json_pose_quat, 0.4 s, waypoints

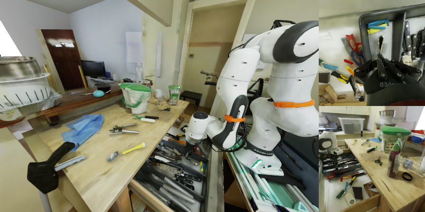R 368 73 -154, 1 -2 -100, 38 92 -2, 7. Camera 476 529 425, 21 -87 -44, -97 -25 5
{"arm": {"position": [0.368, 0.073, -0.154], "rotation": [0.008, 0.194, 0.981, -0.011], "gripper": 0.007}}

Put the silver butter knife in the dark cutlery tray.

{"arm": {"position": [0.370, 0.075, -0.156], "rotation": [0.017, 0.198, 0.980, -0.005], "gripper": 0.000}}
